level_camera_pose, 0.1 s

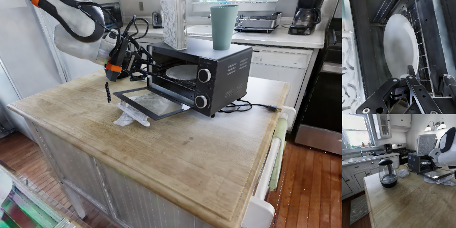R -72 251 729, 85 46 26, -44 89 -14, 31. Camera 378, -3 53 85, 100 5 0
R482563432585546526456589486031

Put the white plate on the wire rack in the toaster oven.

R472557428586545525457589487071
